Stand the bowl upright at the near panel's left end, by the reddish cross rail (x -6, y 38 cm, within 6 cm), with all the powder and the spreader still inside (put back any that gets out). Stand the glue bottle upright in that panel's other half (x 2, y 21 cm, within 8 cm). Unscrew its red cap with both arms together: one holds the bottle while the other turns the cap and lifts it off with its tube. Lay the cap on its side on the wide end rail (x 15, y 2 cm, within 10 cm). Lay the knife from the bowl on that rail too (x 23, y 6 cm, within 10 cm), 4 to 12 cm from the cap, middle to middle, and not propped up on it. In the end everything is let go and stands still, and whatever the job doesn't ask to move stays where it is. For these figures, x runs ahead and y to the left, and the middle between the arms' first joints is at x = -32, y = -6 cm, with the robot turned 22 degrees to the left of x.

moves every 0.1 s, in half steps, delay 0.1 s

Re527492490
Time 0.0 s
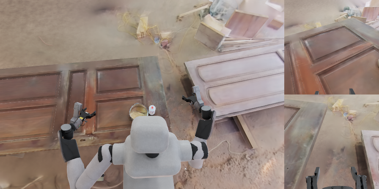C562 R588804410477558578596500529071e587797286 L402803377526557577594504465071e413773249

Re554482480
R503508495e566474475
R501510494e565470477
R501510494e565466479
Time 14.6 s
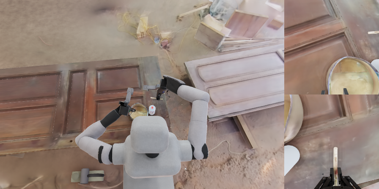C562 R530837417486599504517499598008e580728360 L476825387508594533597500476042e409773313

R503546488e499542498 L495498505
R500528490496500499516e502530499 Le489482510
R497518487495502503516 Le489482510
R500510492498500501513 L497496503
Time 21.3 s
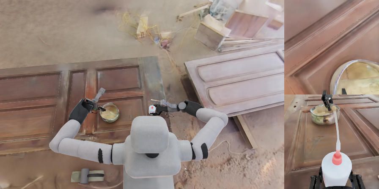C562 R516834389409541507508501600053e612753339 L416838394516594530587501450035e388743301

R473472502 L505434505502504499500
R462472511504502501490 L509428504503506495500
R434480510502504500490 L522446503506514491500
R407484510501506502490 L533468502509520488500
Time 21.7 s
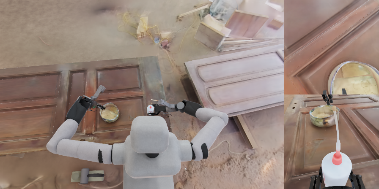C562 R509832389410543509511502599053e611753340 L419825395521593531584499446035e387740299

R389484508503506505490 L554484497511530480500
R386486505501506502490e450534521 L565488495514536475500
R405494499e457532514 L567492494514538475500
R427494496499502504490 L566496491513540474500
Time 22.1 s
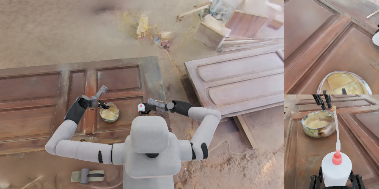C562 R489830391410542513515501599053e603757344 L432822395544584532567493426035e387740298

R454510501 L572494493513540472500
R467518500 L571494495515540473500
R477522501 L574494493515540473500e518544529
R484522498 L573496495513540472500e524552535
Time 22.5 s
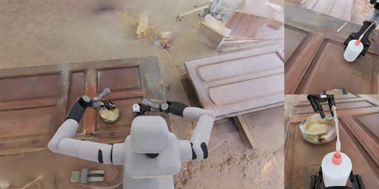C562 R482834391410541514516501599053e598761346 L448820393569569522539492408035e389745303

R490514498 L575494498513540470500
R495506497 L573494497515540471500
R497500497 L566492500514536475500
L560492500512532478500
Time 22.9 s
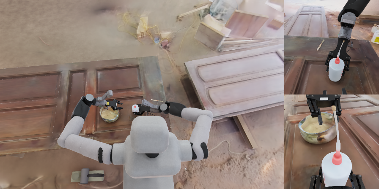C562 R482835392410541514516501599053e596762346 L463818391585552506509497400035e395754312

L544492505508522483500
L532494506507514489500
L514496503503508495500
L505496503e503492511
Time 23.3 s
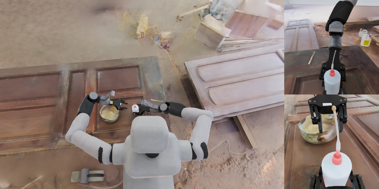C562 R481835391410541514516501599053e596762346 L470817391590544497496501400035e401758318

L499496504e499490506
hold
hold
hold
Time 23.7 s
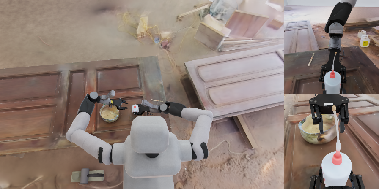C562 R481835391410541514516501599053e596762346 L470817391590544497496501400035e401758319

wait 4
L523506499
L548510497
L570514492
L576514492
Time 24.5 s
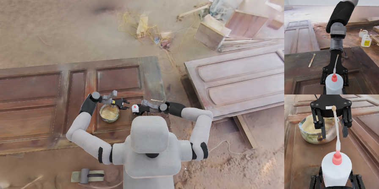C562 R481835391410541514516501599053e596762346 L477818392590544498497502400035e402759320

L566510491
L553508493
L528506495500500500464
L511502497500500500464e499494504
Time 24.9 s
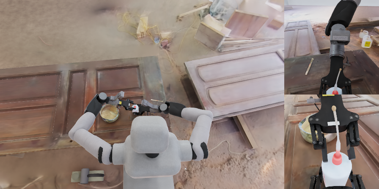C562 R481835391410541514516501599053e596762346 L487820391590544497496501400023e404760321

L502502499500500500477e499492504
L500502500500500500484
L500500500500500500484
L500500500500500500484
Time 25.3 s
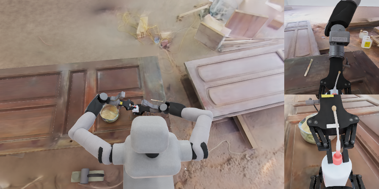C562 R481835391410541515516501599053e596762346 L487820390590544497496501400017e403759320

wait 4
L500500500500490500490
L500500500500482500490
L500500500500466500490
L500500502500454500490
L499500498500448500490
